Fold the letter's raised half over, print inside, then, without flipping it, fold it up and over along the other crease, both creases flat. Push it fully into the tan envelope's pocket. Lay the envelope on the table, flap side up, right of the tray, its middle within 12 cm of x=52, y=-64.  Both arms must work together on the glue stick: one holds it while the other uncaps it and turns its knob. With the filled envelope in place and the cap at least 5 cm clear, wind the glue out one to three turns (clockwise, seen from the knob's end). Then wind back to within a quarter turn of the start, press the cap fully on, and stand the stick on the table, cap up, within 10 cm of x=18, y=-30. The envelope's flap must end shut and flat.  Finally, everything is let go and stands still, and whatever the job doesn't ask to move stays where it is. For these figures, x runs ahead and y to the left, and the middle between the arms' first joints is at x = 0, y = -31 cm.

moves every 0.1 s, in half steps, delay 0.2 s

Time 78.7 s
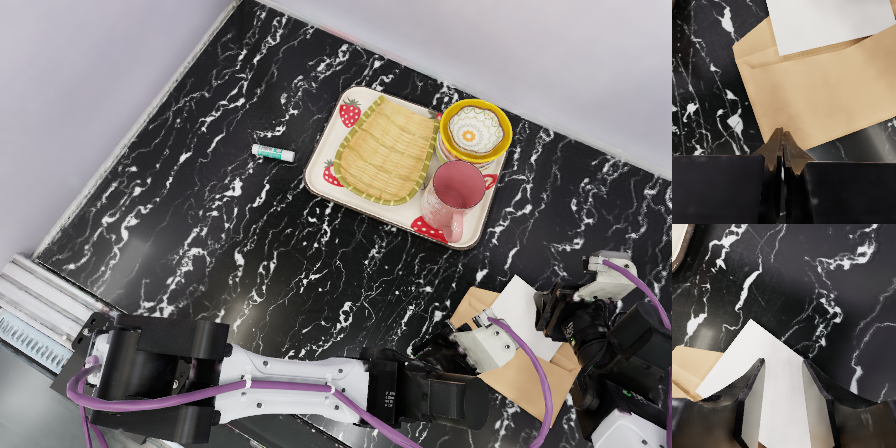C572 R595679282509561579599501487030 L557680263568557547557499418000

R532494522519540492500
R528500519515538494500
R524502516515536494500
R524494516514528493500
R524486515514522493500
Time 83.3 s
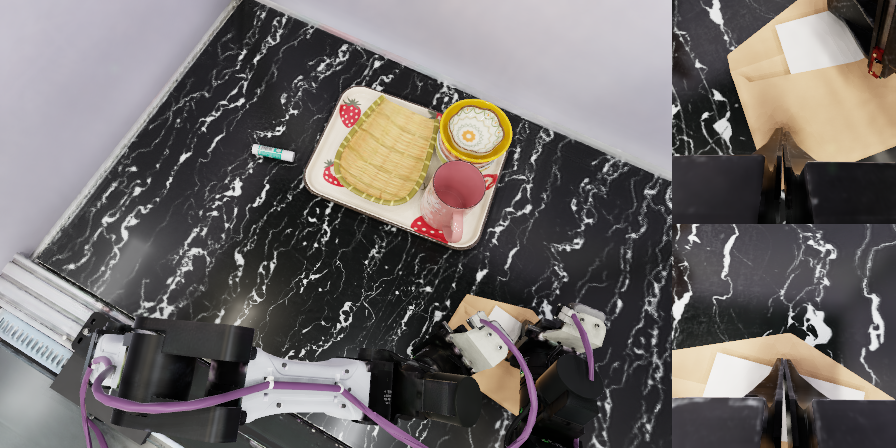C572 R589687270532551580592501462000 L559686263570554547557497418000

R534482548 L489516501500500509500
R541486556 L489516501499500507500
R535498545 L489516501499500507500
R526502536 L489516501500500509500
R515506524 L489516501500500509500
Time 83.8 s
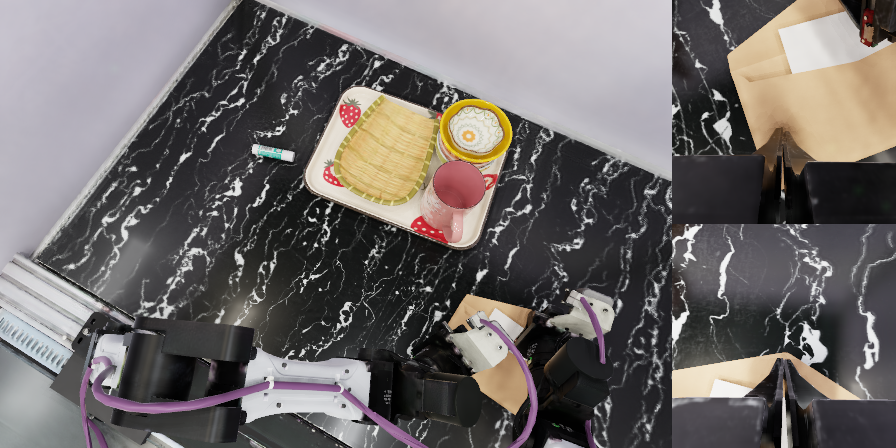C572 R593686276534553578592501460000 L559686263570554547557497418000

R509506518 L489516501500500509500
R505506513 L489516501500500509500
R501512506497496499500 L489516501499500507500
R495510496488496504500 L489516501500500509500
R490508485481496508500 L489516501500500509500
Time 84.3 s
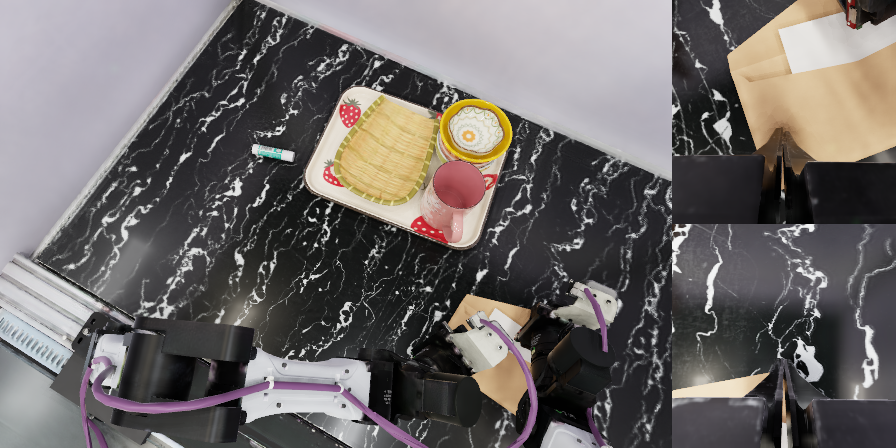C572 R594688278534552578591501459000 L559686263570554547557497418000

R486510478473496509500 L489516501499500507500
R481510469468496512500 L489516501499500507500
R477512465466496513500 L489516501500500509500
R474514459465496514500 L489516501500500509500
R470516459465496514500 L489516501500500509500
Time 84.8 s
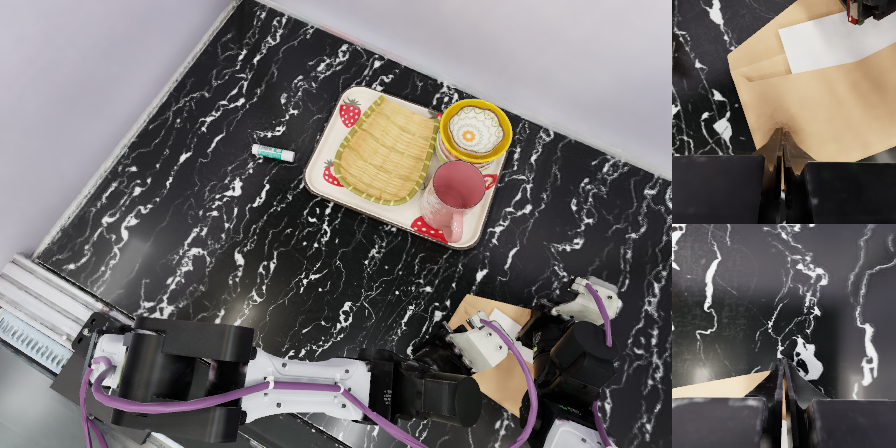C572 R594688277533558574591501459000 L559686263570554547557497418000

R469514458463496515500 L489516501500500509500
R466514457464496517500 L489516501500500509500
R466514452462498518500 L489516501499500507500
R466514452465498516500 L489516501500500509500
R465514451469498514500 L489516501500500509500
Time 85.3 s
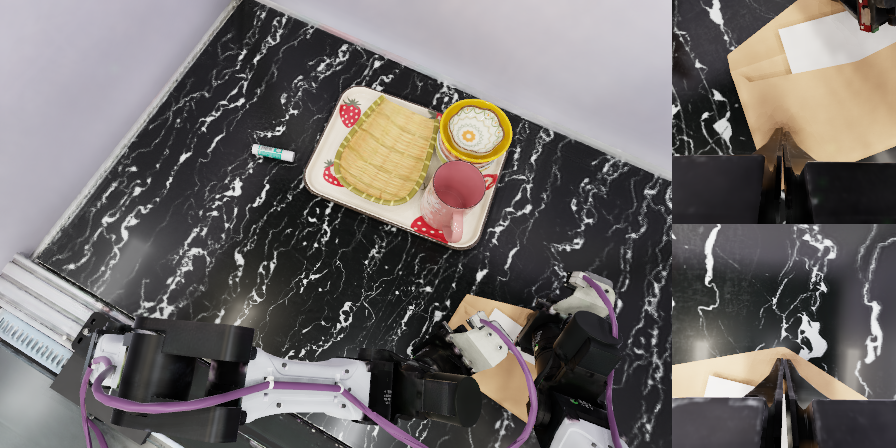C572 R591688273529569566592500460000 L559686263570554547557497418000

R470512457474498511500 L489516501500500509500
R473512458479498511500 L489516501499500507500
R476512458482498509500 L489516501500500509500
R477510460484498508500 L489516501500500509500
R473510458484498508500 L489516501500500509500
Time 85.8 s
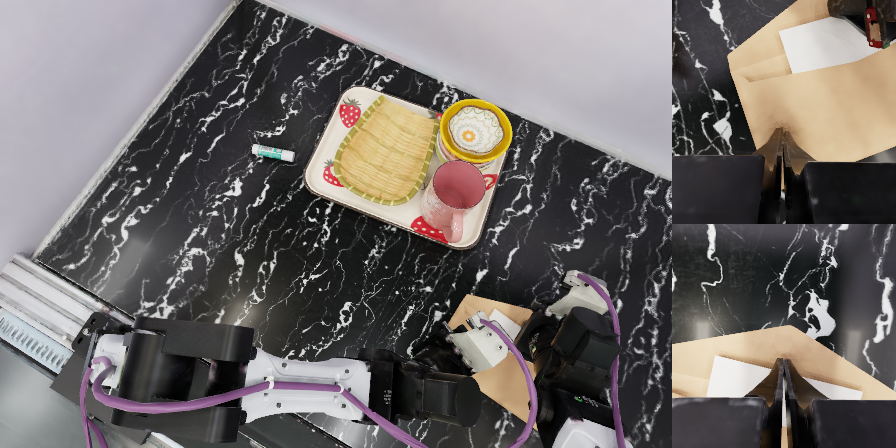C572 R588688270526575561592500461000 L559686263570554547557497418000

R472510456486498507500 L489516501500500509500
R473512458488498507500 L489516501499500507500
R476510463488500507500 L489516501499500507500
R481510469489500506500 L489516501500500509500
R483510473488500504500 L489516501500500509500
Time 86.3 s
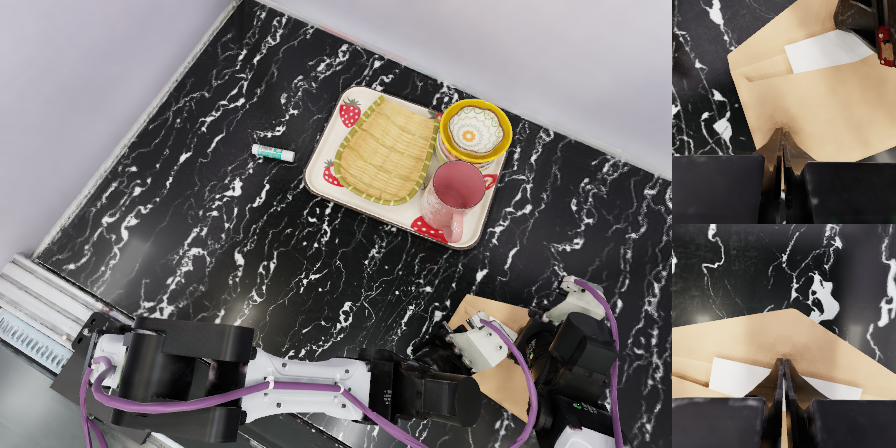C572 R586688267525576560592501461000 L559686263570554547557497418000

R486510473488500504500 L489516501500500509500
R486510473488498504500 L489516501499500507500
R487510475488498504500 L489516501499500507500
R487510475488498504500 L489516501499500507500
R491510478491500505500 L489516501499502507500
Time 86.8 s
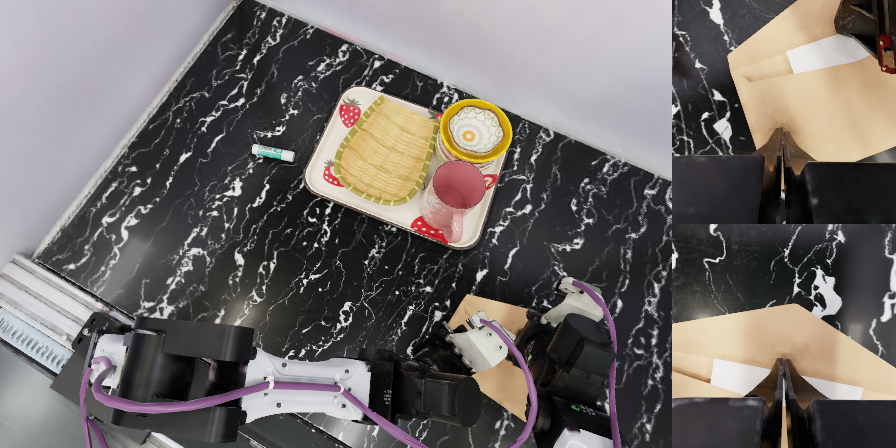C572 R586688266524577559592501461000 L559686263570554547557497418000

R493510483493500504500 L489516501500500509500
R495510487495500503500 L489516501500500509500
R498508492 L489516501499500507500
R498508492 L489516501499500507500
R498508492 L489516501499500507500
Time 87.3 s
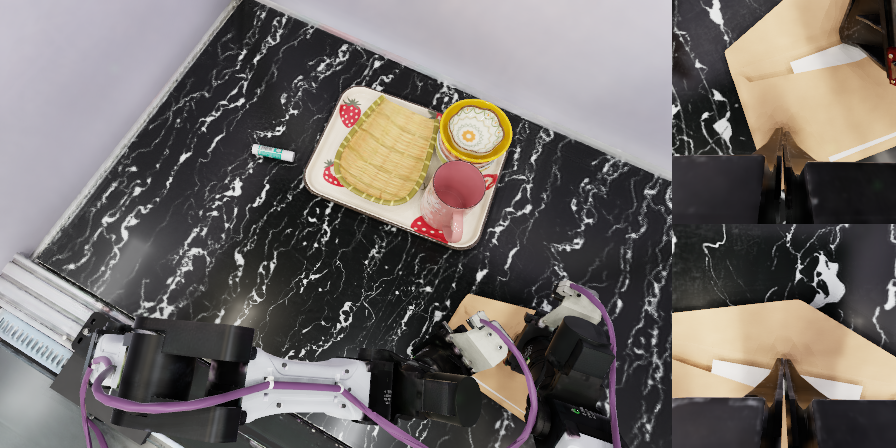C572 R585689265524578557592501461000 L559686263570554547557497418000

R499508494 L489516501499502507500
R499508494 L489516501499502507500
R499508494 L489516501500500509500
R499508494 L489516501499500507500
R499506494 L489516501499500507500
R500506496 L489516501499500507500
R500506496 L489516501500500509500
R500506496 L489516501499500507500
R500506496 L489516501499500507500
R500506496 L489516501499500507500
R500504496 L489516501500500509500
R500506496 L489516501500500509500
R500504496 L489516501499502507500
R498504496 L489516501499500507500
R498504496 L489516501499500507500
R502478504505500497500 L489516501500500509500
R505450509515500494500 L489516501499500507500
R506424515523500492500 L489516501499500507500
R507400526533500489500 L489516501499500507500
R513384543539496488500 L489516501500500509500
R521364566549494486500 L489516501499500507500
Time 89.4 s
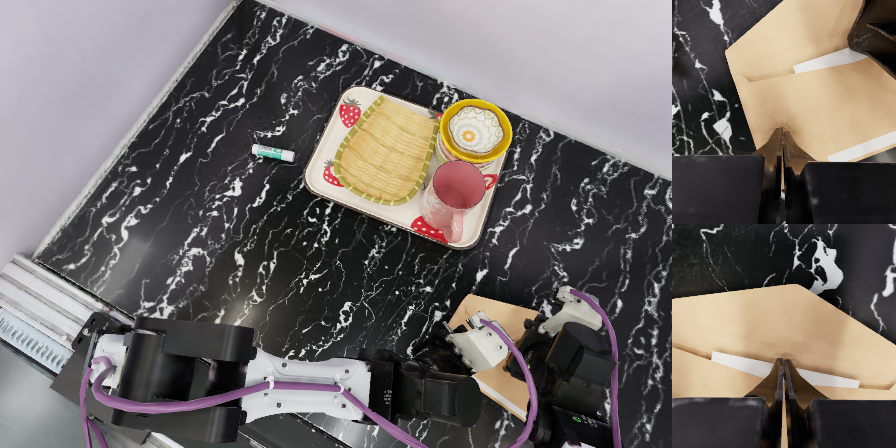C572 R583687260523580555592500461000 L559686263570554547557497418000

R523370569545480487500 L494488501499500503500
R523376569540466490500 L498460501500500496500
R526382570534454491500 L502432499499502489500
R524380576531444490500 L506406499498502483500
R519384576531436490500 L501380506496496480500
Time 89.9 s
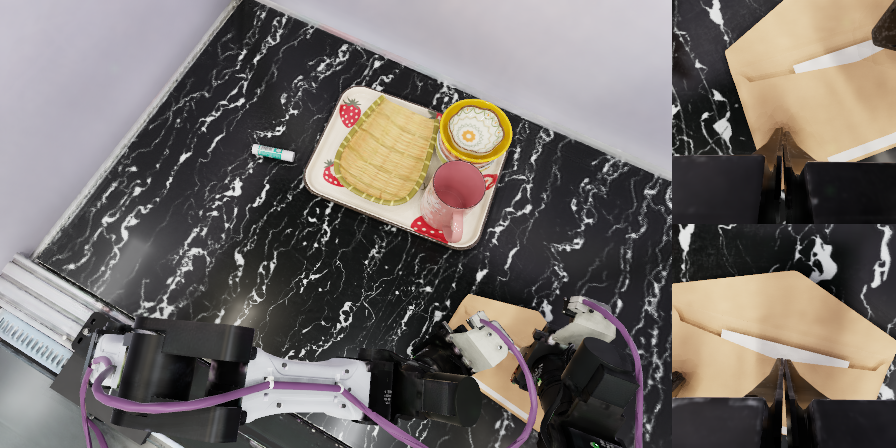C572 R584679260514578561595506470000 L558686263569555547557497418000

R514396569527434491500 L502356512493490474500
R512414561527448491500 L513356507493492470500
R510420558526450489500 L507346517489482465500
R514420556526452489500 L497344529487474466500
R516418561529462487500 L501360524488476468500
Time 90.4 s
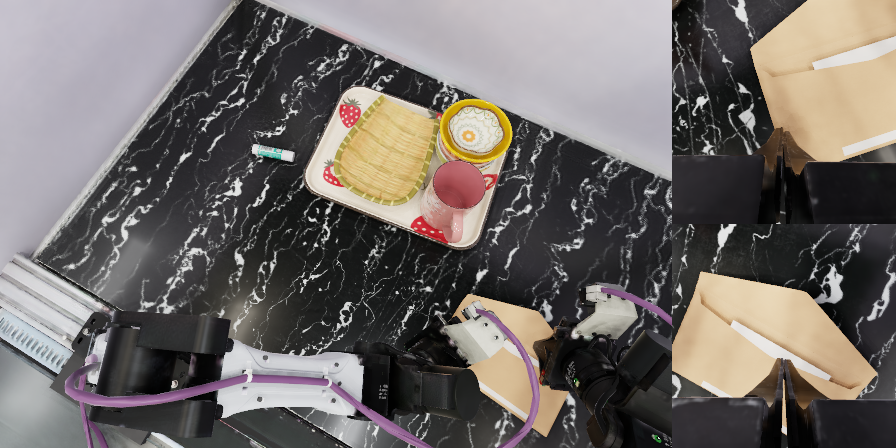C572 R585675261495578562599511494000 L554680266566557548560498420000

R520418564531464486500 L503356528491474466500
R522424559529462487500 L502348533490470464500
R524426559531468486500 L509358525493476465500
R525426561531464486500 L501344536490470464500
R524430558531472486500 L509354527494476463500
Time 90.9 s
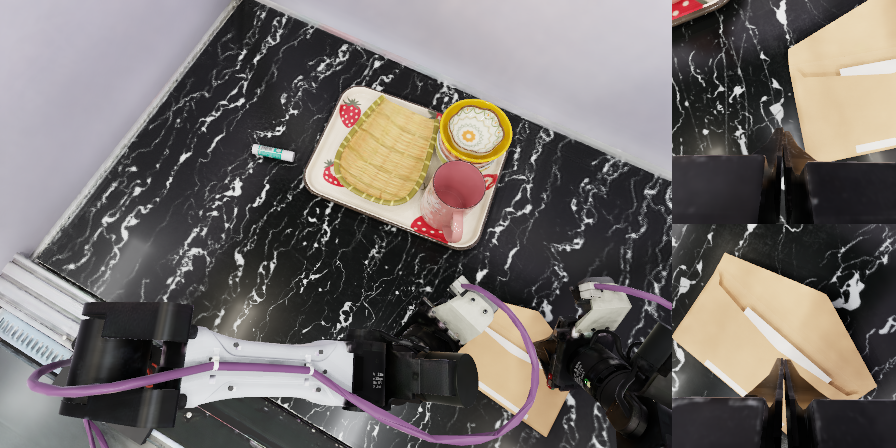C572 R584673262480579558598515512000 L548675271558562554571494430000

R524428559531472486500 L507356526495476464500
R527432560530466489500 L495352534493470465500
R528436558528458490500 L485344544490462464500
R526438559530464489500 L494350539492468463500
R522440554530468489500 L495356534495472464500
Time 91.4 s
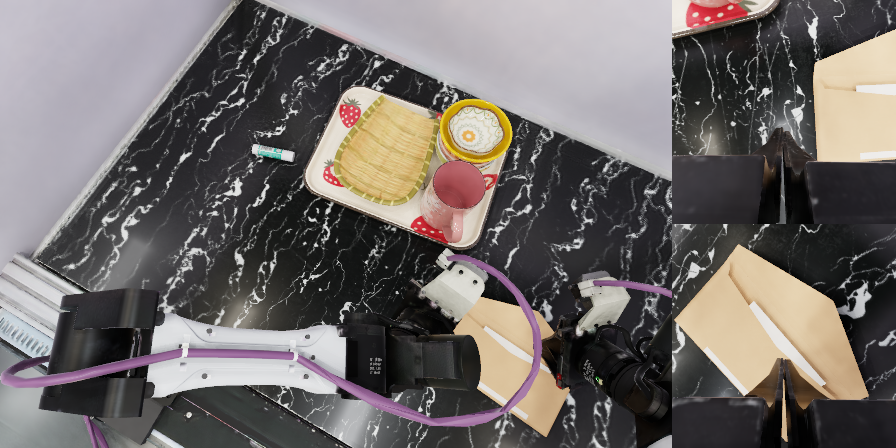C572 R585672262470579553595518526000 L543667277550564558580490441000

R520444551530464489500 L487362536494468467500
R524446555528456490500 L476360544490462469500
R526448559528458490500 L477360546492462468500
R525458552528456492500 L468358555492458468500
R522462547526452493500 L459362555492456468500
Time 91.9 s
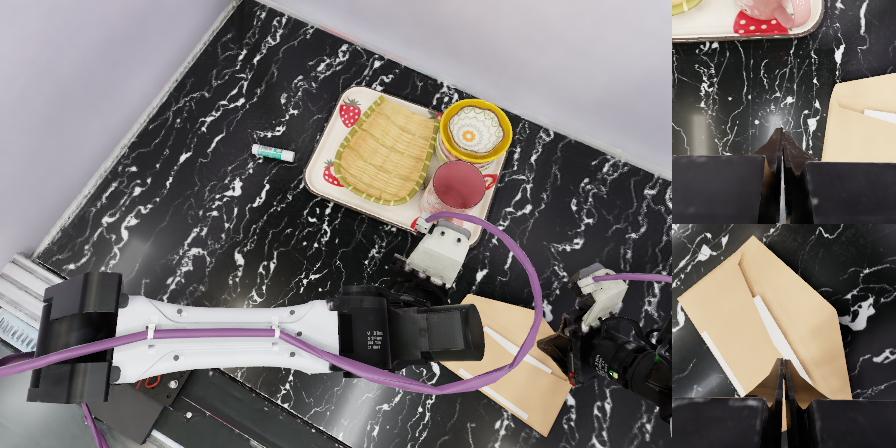C572 R586673263458579546588522543000 L538659285539568562590485459000

R522460547528458492500 L467372545496464471500
R522466547528456492500 L461376550494460471500
R521470543527452495500 L455378553494456471500
R521466548529460494500 L468386542496464471500
R522474547527456495500 L460398548494460471500
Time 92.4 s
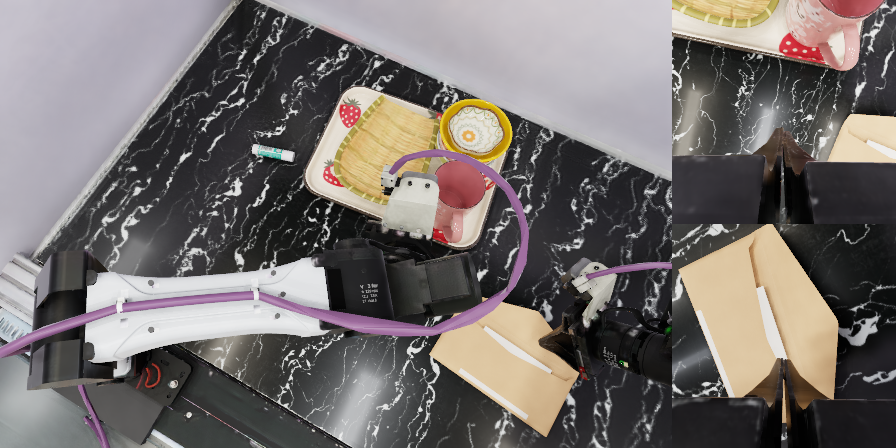C572 R587675263446578533575526561000 L529650294525572565597482483000

R519480540523454497500 L454412549491458475500
R521472543524462494500 L447416557489452474500
R520472542526474493500 L445422563487450475500
R516466535525486491500 L443446559484450479500
R520460539526492489500 L444464557483450480500
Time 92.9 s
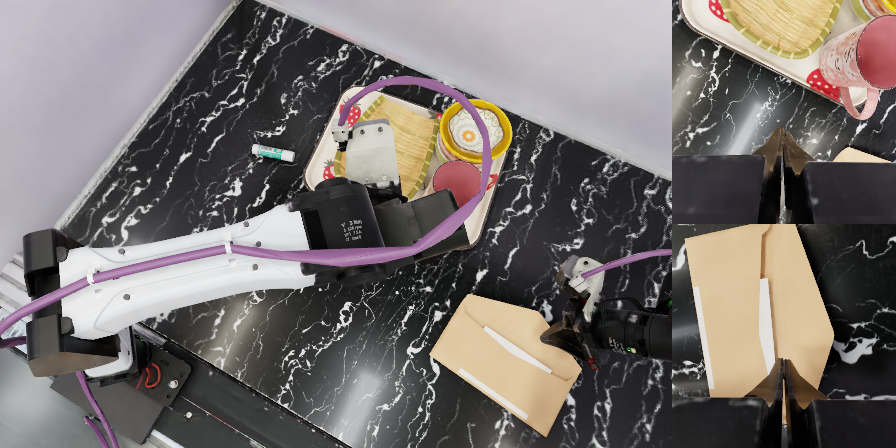C572 R588678264437575520559529575000 L518642307509576565597478512000

R522462542527494488500 L447478553483450480500
R524462546527496488500 L449482554483450480500
R522466542526496489500 L473472535492466480500
R518470534520498492500 L477476534493466479500
R510478524515500494500 L477484534493466479500
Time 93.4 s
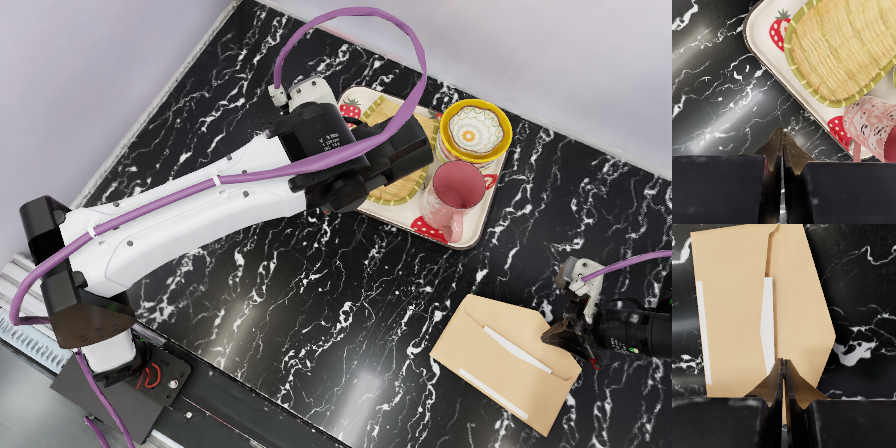C572 R589676265438575521557525579000 L504646319489584554587482546000

R504484516512502496500 L484480533496470480500
R501488511508502498500 L478490543496466480500
R500492504 L476494544494466480500
L486490537499470480500
R497506495 L479500542497468481500
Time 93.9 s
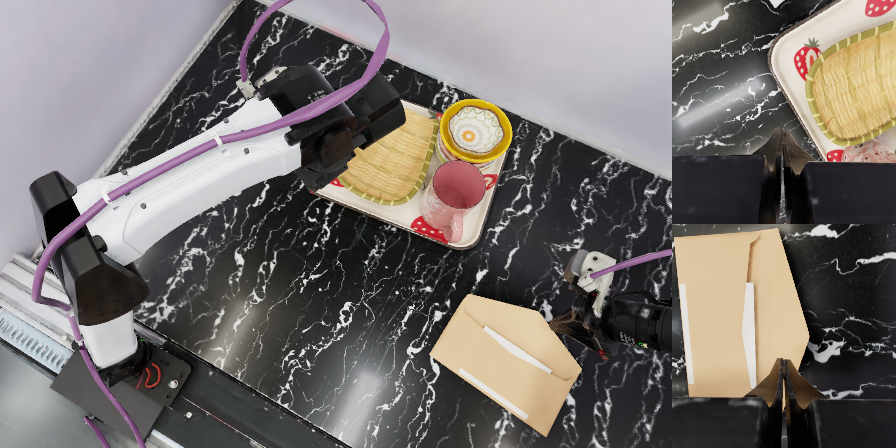C572 R591673269440575527557516581000 L497652326480588543575486564000

R497508495 L480506544495466482500
R497508495 L483506541496470484500
R497508495 L479514545496468484500
R497508495 L480516547496466484500
R497508495 L484510542499468485500
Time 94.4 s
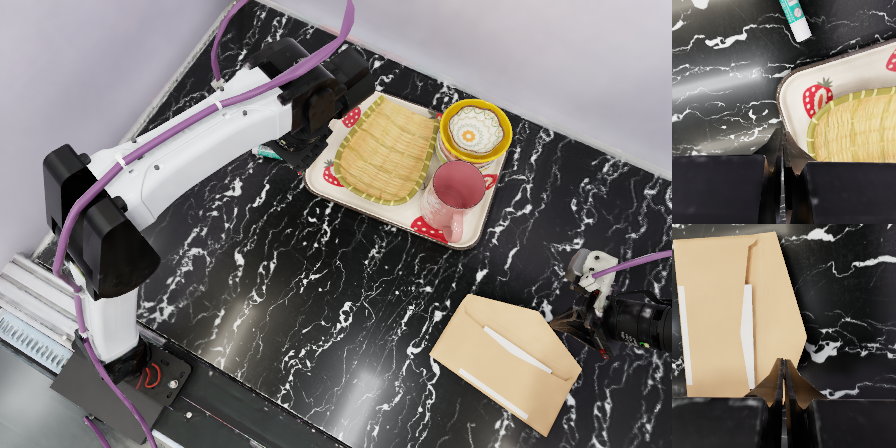C572 R591672269440575528557516581000 L488661334472591530559492580000

R497508495 L482518548499468485500
R497508495 L485518549499468485500
R497506495 L489512549501470484500
R499504498 L502494542507478483500
L507486539510480484500
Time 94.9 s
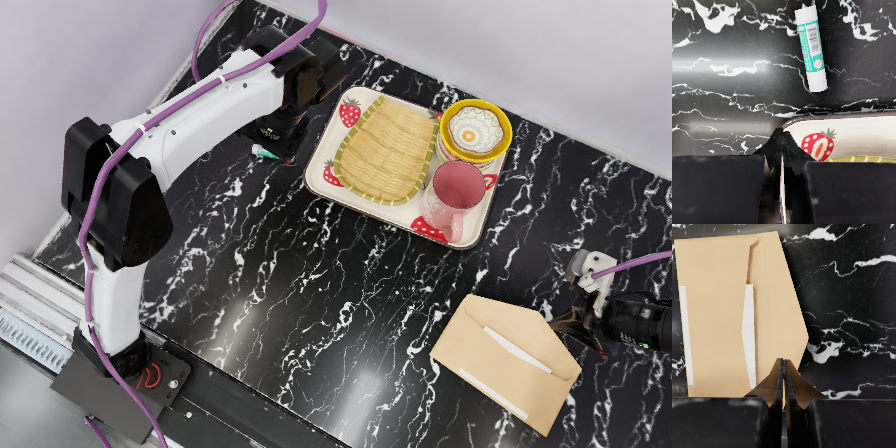C572 R590673269440575527557516581000 L479672340467593514541501591000

L512480536512484485500
L513482538510484485500
L511484537510486485500
L511480535511488487500
L512474532511490487500
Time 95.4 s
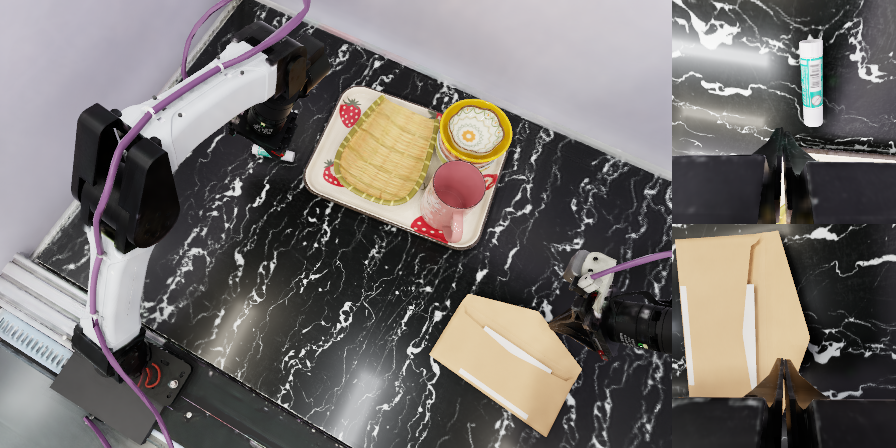C572 R590673269440575527557517581000 L476678344467594506530504595000

L517470532513492486500
L517472532511492487500
L513472529512492489500
L515470528512492489500
L517466523512494489500
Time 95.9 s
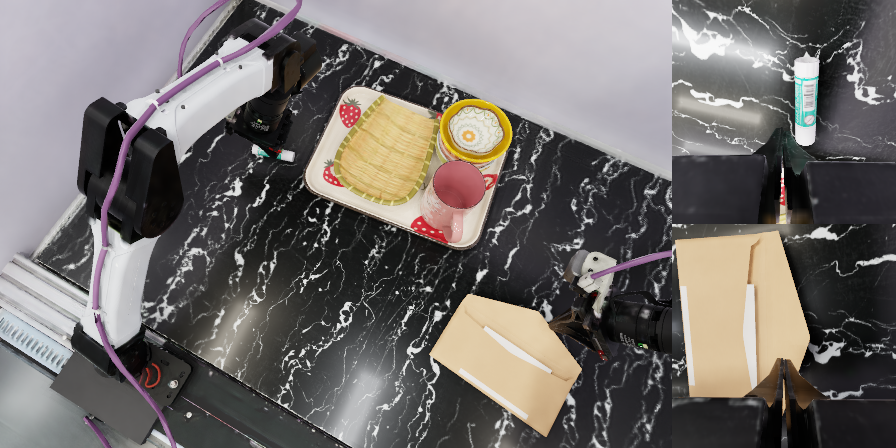C572 R590673269440575527557517580000 L474681346467595503525506597000

L520462521513496491500
L519458519515498490500
L519458519513498491500
L518458518513500491500
L518458518513500491500
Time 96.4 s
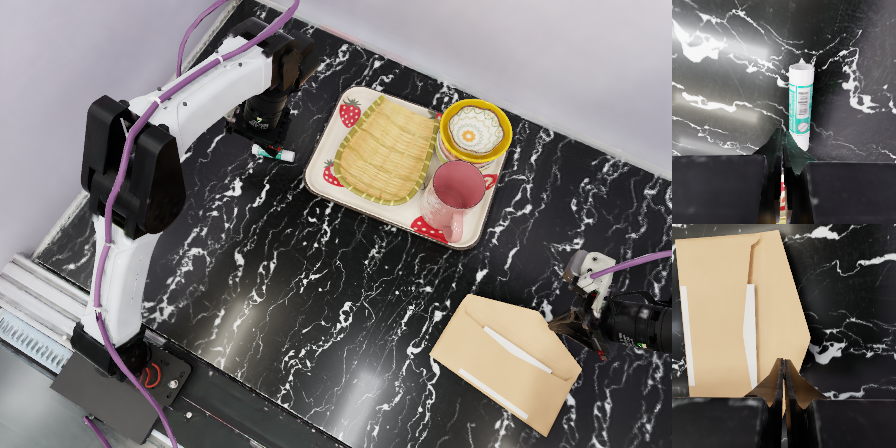C572 R590673269439575527557517580000 L474682347468595502523506597000

L516462514511500492500
L514466509510500493500
L510470506508500494500
L509474504506500495500
L508478503507500496500
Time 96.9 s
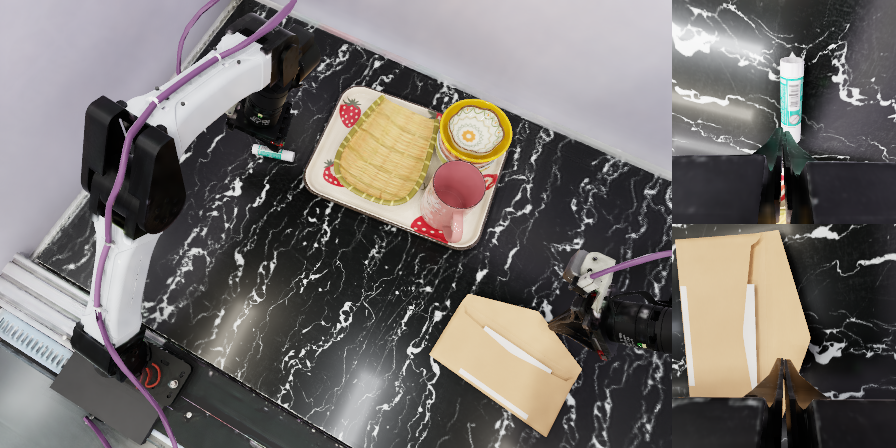C572 R590673269439575527557517580000 L475680349470595504522503597000

L505486502
L502496499
L500506500
L499510498
L499510498
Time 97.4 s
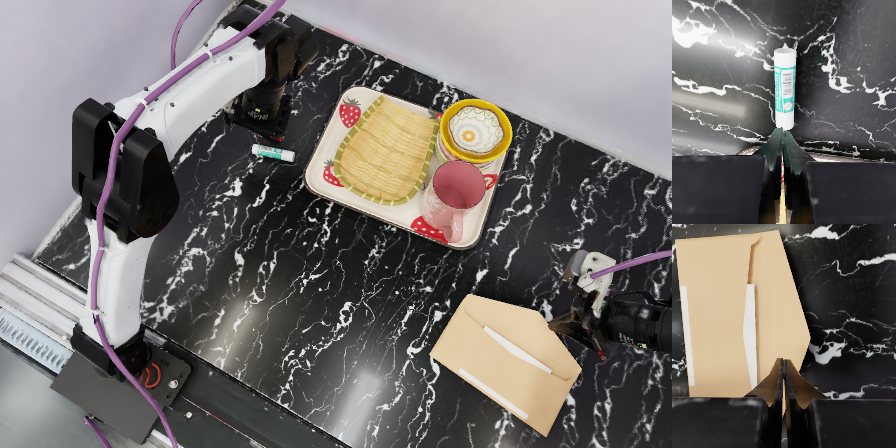C572 R590673269439575527557517580000 L476676350472596507522499598000

L499510498
L499510498
L499508498
L499508498
L499508498
L500508500
L500506500
L500504500
hold
L498504501
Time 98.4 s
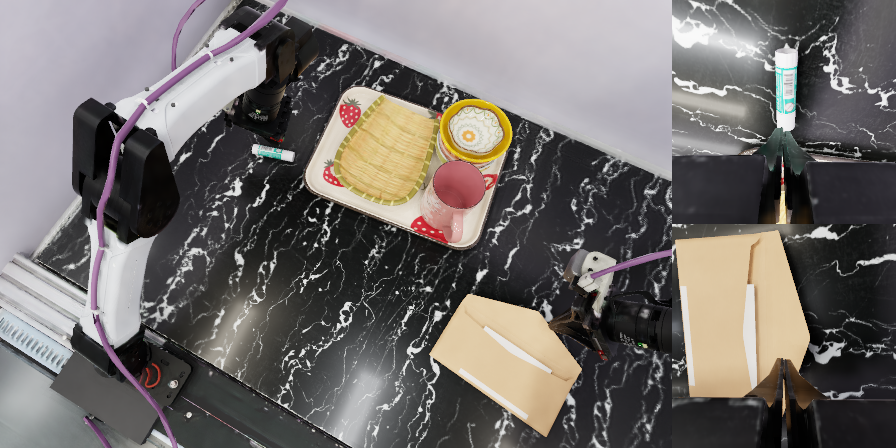C572 R590673269439575527557517580004 L476676349472596507522499598000

L498504501
L498504501
L498504501
L498504501
L498504501
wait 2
R500500500500500500540
R500500500500500500540
R500500500500500500540
R500500500500500500523
R500500500500500500518
R500500500500500500509
hold
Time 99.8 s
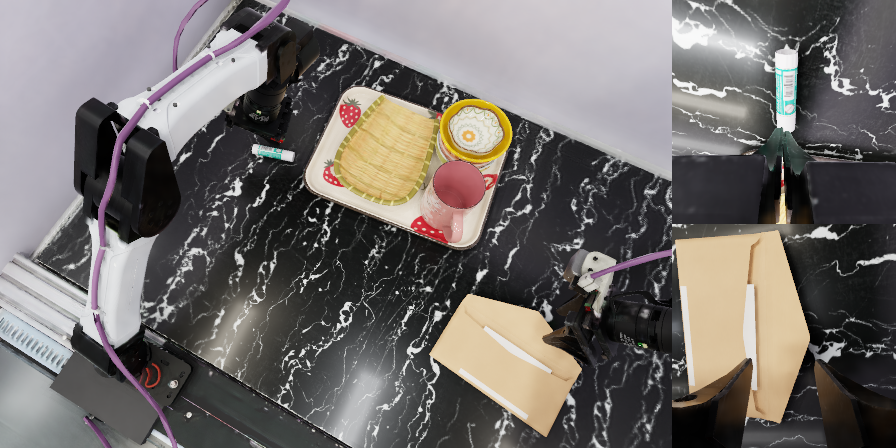C572 R590673269439575527557517580059 L476677349471596507522499598000

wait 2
R496512500
R490526503
R487538505
R482548505
R481542503
R480540506
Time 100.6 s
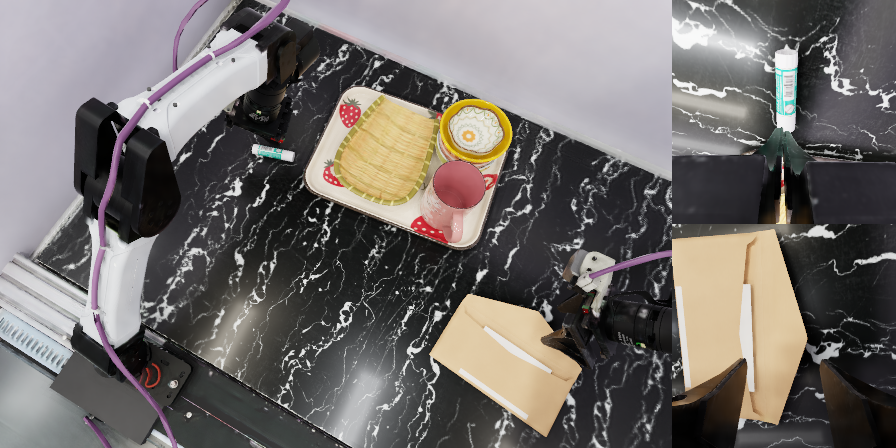C572 R590675269440575528558517580059 L476677349471596507522499598000

R482538505
R481540503
R482534500
R483532502
R483530502
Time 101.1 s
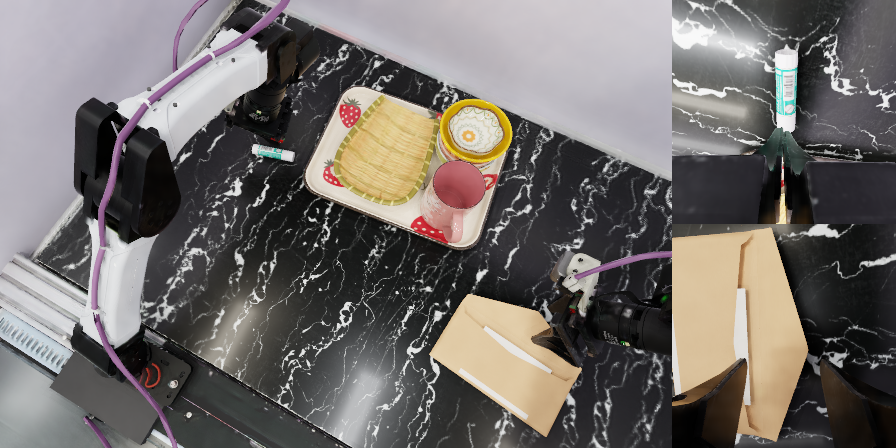C572 R589680270440575527558517580059 L476677349471596507522499598000

R480532501
R479534500
R479532500
R484526499
R486520499
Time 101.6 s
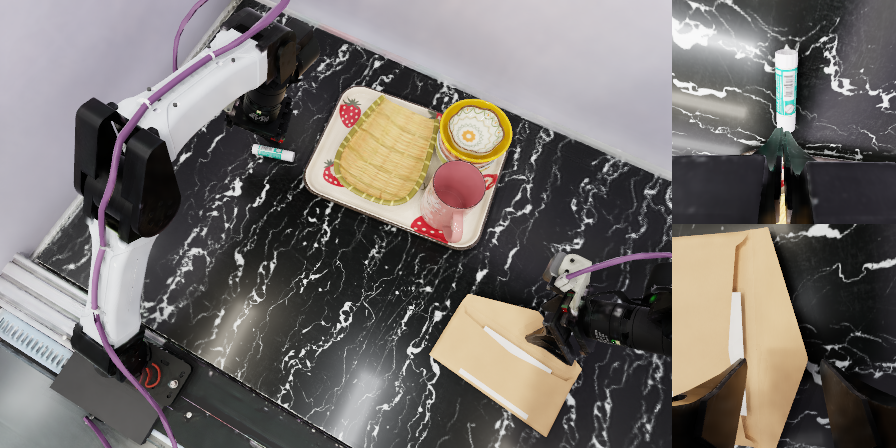C572 R588683270440575528558516580059 L476677349471596507522499598000

R486518499
R485516497
R484516495
R486514496
R491508500
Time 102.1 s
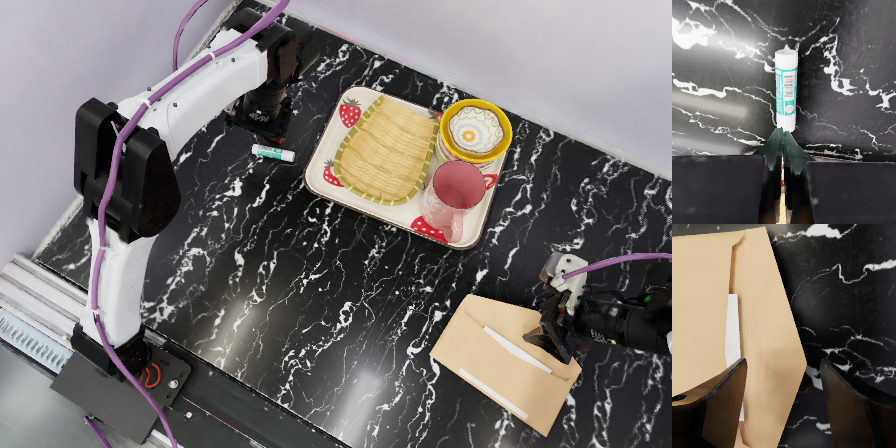C572 R587684270440575527558517580059 L476677349471596507522499598000

R496502502
hold
hold
hold
hold
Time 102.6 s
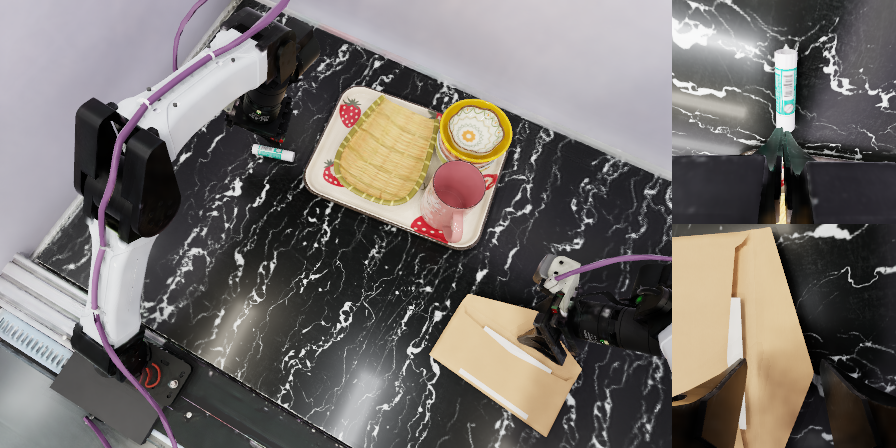C572 R586686270440575527557517580059 L476677349471596507522499598000

hold
R492480489500500500460
R483462477500500500460
R482458474500500500460
R484458474501498497476
R491464482501498497483
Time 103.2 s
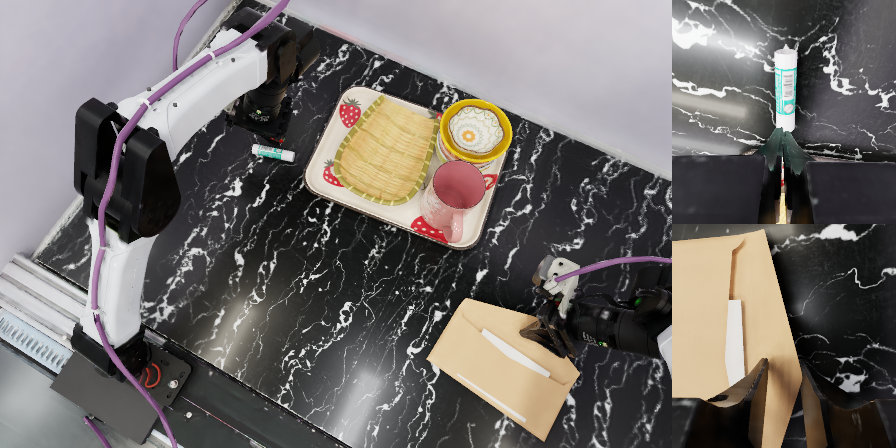C572 R584684268439575527558519580017 L476677349471596507522499598000

R498472492
R493444486512498489500
R488412477524498481500
R478390462533498473500
R475382461541498470500
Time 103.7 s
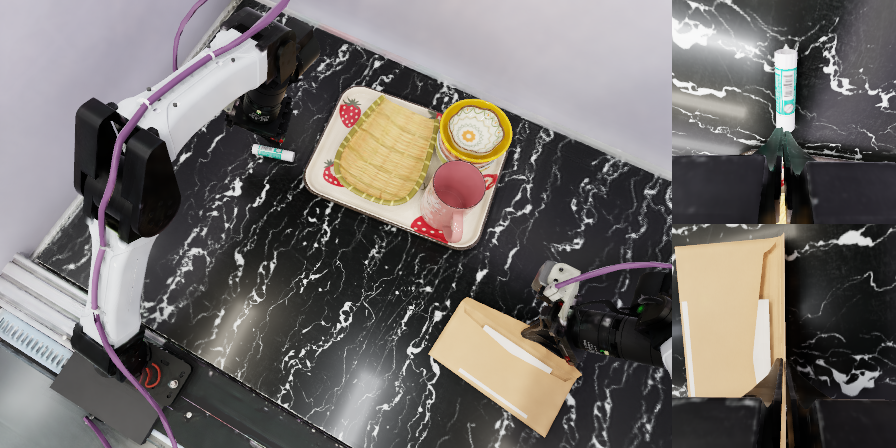C572 R581680264439575527558518580001 L476677349471596507522499598000

R473394458541500470500
R473412453537500472500
R474418455532502474500
R475414457530502475500
R476410458526502477500
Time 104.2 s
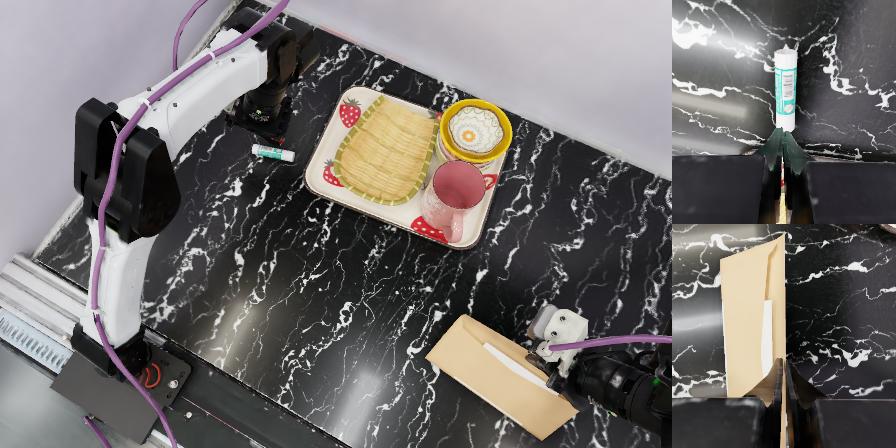C572 R573658253451574546557487581001 L476677349471596507522499598000

R476410454521502480500
R497430472512502485500
R520446494505502488500
R550466530502504490500
R572476555503502489500
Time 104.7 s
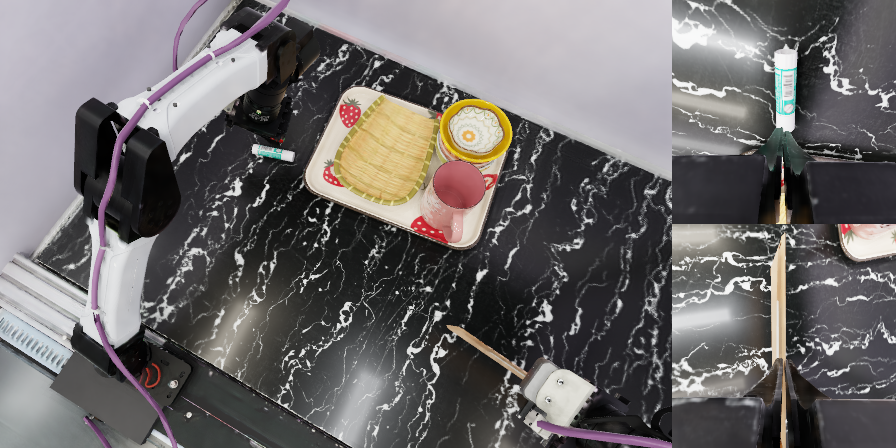C572 R569645248457571555556473579001 L476677349471596507522499598000

R582484565503502489500
R565484550505500488500
R565478551509498486500
R568474557510498485500
R582472570510498485500
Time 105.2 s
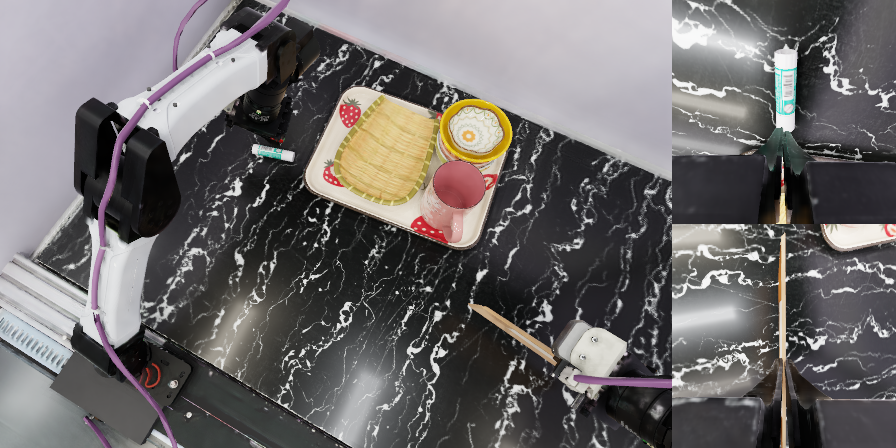C572 R578645256457573553558477578001 L476677349471596507522499598000

R565480554510498488500
R565484551508498489500
R565480551508498489500
R579472569510498488500
R564478552508498489500
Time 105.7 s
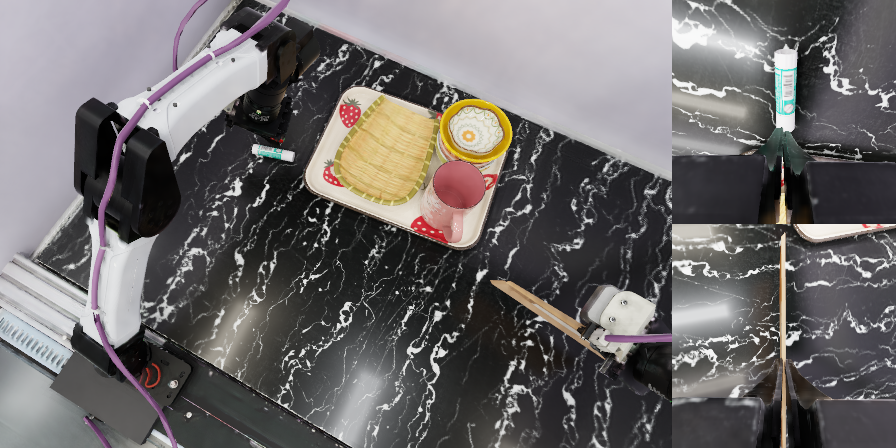C572 R588644267458573554557475578001 L476677349471596507522499598000

R561482547507498492500
R563480546507498492500
R576474562507498492500
R561482547507498492500
R554500539503498494500
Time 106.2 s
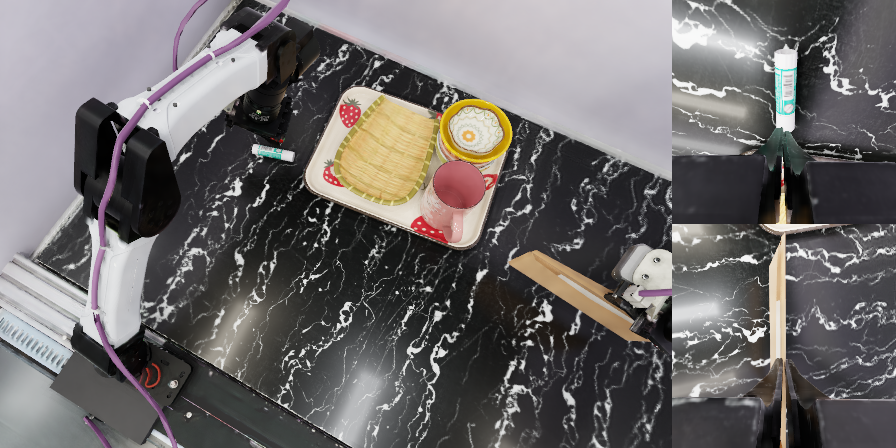C572 R600643279459573555556472578001 L476677349471596507522499598000

R548512536503498494500
R551526541509498491500
R547546538511498490500
R546554539514498488500
R548556549518498486500
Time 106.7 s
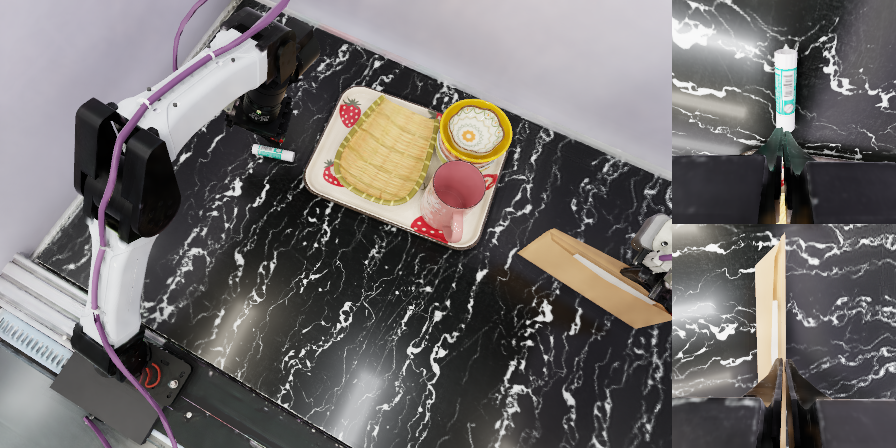C572 R607650286459573554556473578001 L476677349471596507522499598000

R557558561520498483500
R560560563522500482500
R558564558522500482500
R550578544517502484499
R541560530512502489499
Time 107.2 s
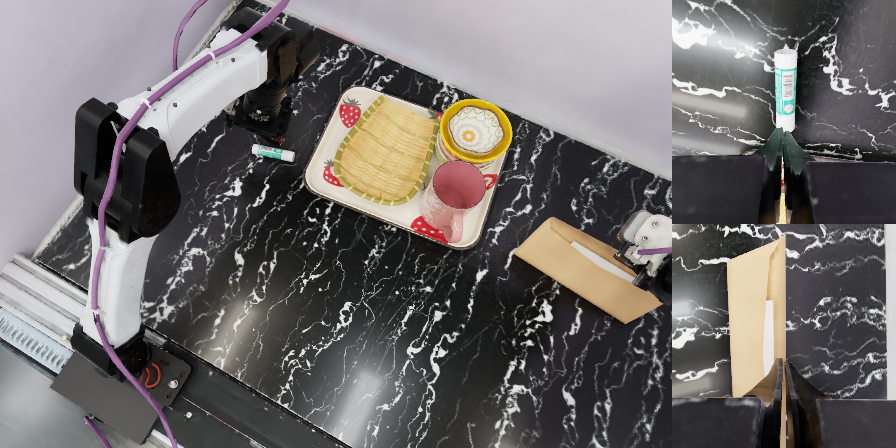C572 R613660295463570561553463576001 L476677349471596507522499598000

R539544531515502485499
R541526530518502484499
R537524528517502484499
R534528521513502486499
R530526518514502488499
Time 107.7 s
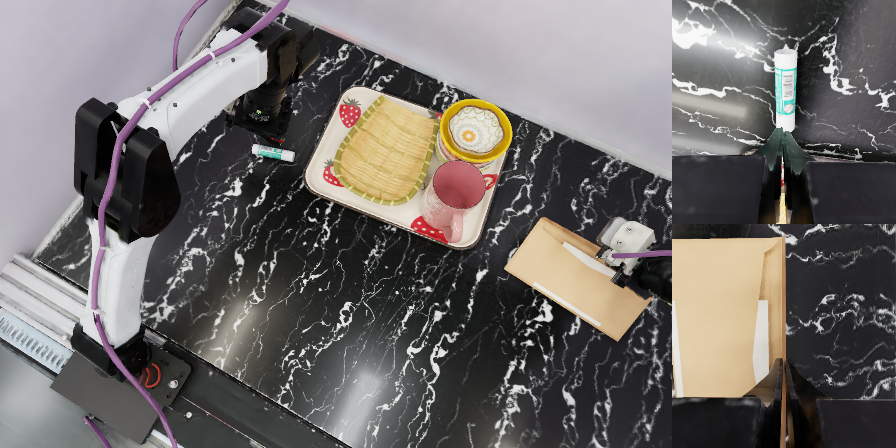C572 R615672298464569563552459574001 L476677349471596507522499598000

R528522515512502489499
R527512513511502490499
R527506513511502490499
R526508511511502490499
R524512508509502491499
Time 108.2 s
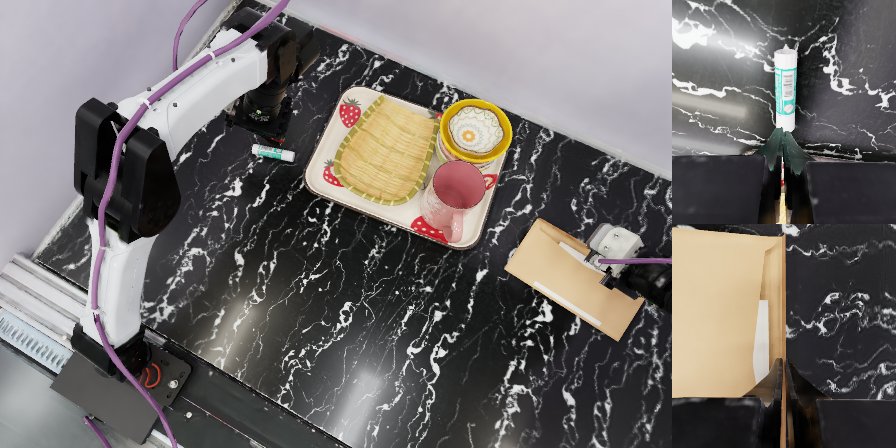C572 R616677299466568565551455573001 L476677349471596507522499598000

R523514508509502491499
R523510508509502491499
R523506508507502492499
R524500508505502493499
R523496506505502493499
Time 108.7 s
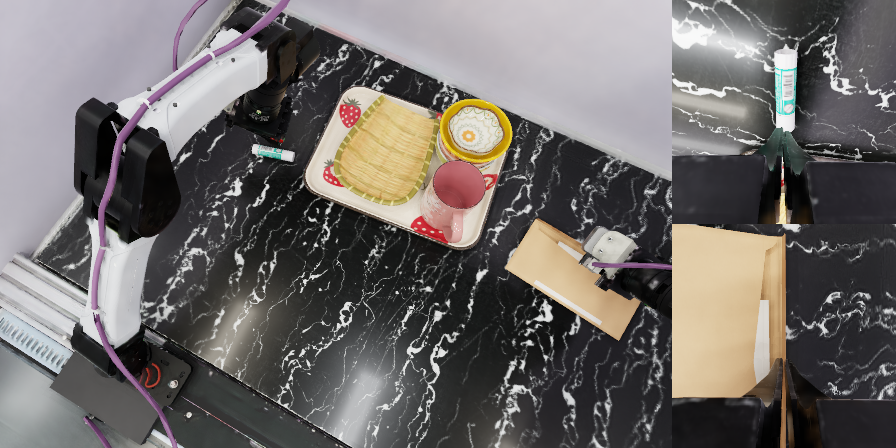C572 R617680299467567567551453572001 L476677349471596507522499598000

R523496506505502493499
R523492506505502493499
R520494508506502495499
R514496506504500495499
R512496505
